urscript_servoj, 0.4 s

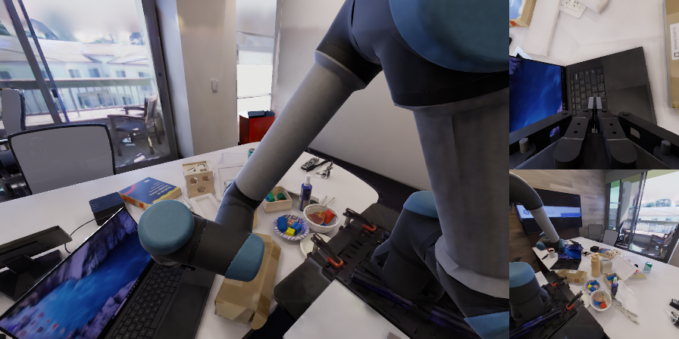R joints -136 -58 118 -168 -116 101, 428 -400 192, -12 -51 -85, -52 76 -39, 1. Camera 516 -1 651, -58 -66 -47, -76 65 3
servoj([-2.3650, -1.0153, 2.0592, -2.9310, -2.0316, 1.7554])
rq_move(252)

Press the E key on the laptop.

servoj([-2.2754, -0.6961, 1.8665, -3.0542, -2.1566, 1.8925])
rq_move(255)
